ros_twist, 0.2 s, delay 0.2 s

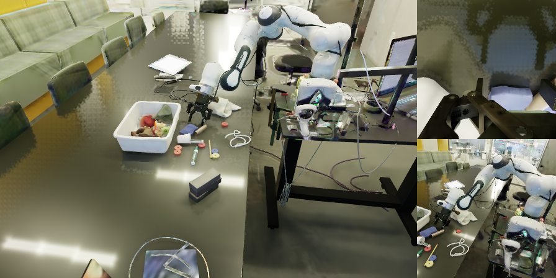R 646 151 19, 23 50 -84, -95 31 -8, 75. Camera 386 1437 833, 12 -81 -58, -99 -14 0

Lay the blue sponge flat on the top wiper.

twist: {linear: {x: 0.026, y: 0.080, z: -0.008}, angular: {x: 0.00, y: 0.00, z: 0.00}}
gripper: {position: 0.075}
